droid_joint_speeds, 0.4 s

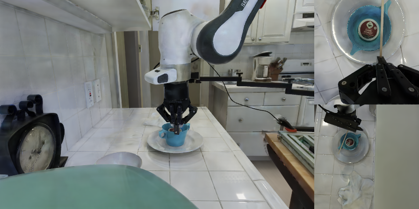R joints -3 10 8 -137 -14 145 -66, 494 31 91, -1 -11 -99, -99 12 0, 4. Camera 436 578 322, 21 -94 -25, -98 -21 -3

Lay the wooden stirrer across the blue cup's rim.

[0.01, 0.09, -0.02, 0.07, -0.03, 0.03, -0.07, 1.00]
